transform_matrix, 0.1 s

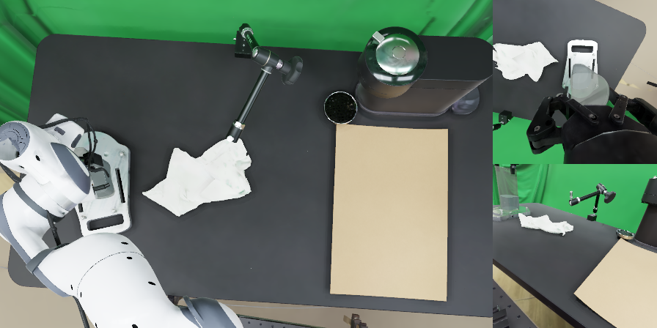R 454 465 211, -1 -1 -100, -35 94 -1, 82. Camera 331 45 1426, 16 3 -99, 13 -99 -1
matrix: -0.936 -0.352 -0.010 0.454 -0.352 0.936 -0.010 0.465 0.012 -0.006 -1.000 0.211; gripper: 0.082

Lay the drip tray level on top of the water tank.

matrix: -0.936 -0.351 -0.005 0.456 -0.351 0.936 -0.002 0.467 0.006 0.000 -1.000 0.241; gripper: 0.083
